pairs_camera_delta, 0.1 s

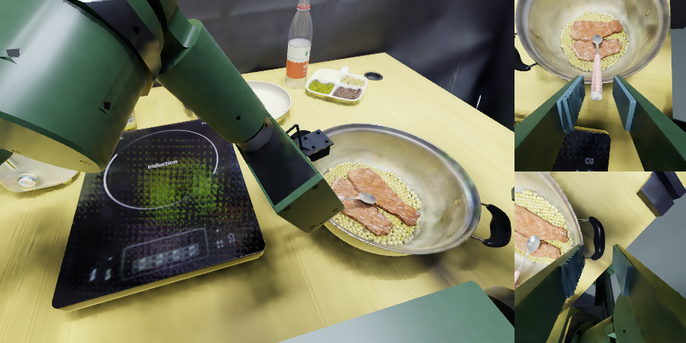R 347 31 298, -3 71 70, 81 43 -40, 33. L 73 28 336, 50 41 76, 41 67 -62, 33. Base. Head -14 47. Camera 389, -1 -68 -74

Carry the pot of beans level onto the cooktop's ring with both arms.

R: position x=+0 y=+0 z=+0 rotation rx=+0.0 ry=-0.1 rz=+0.1 grip=-1 | L: position x=-13 y=-26 z=-4 rotation rx=-0.1 ry=-3.1 rz=-2.7 grip=-1 | base forward=+0 left=+0 turn_left=+0.0 | head pan=+0.0 tilt=-0.1
